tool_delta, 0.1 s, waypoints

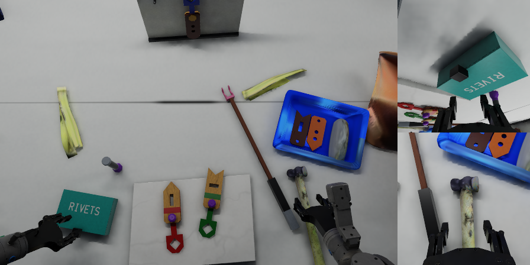R 292 807 54, -10 77 64, 99 0 15, 56. L -358 769 -15, 37 89 27, -61 1 79, 39. Camera 864, -2 95 30, 100 2 0

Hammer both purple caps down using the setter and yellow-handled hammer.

R501500500500500500501 L412566527505485511501
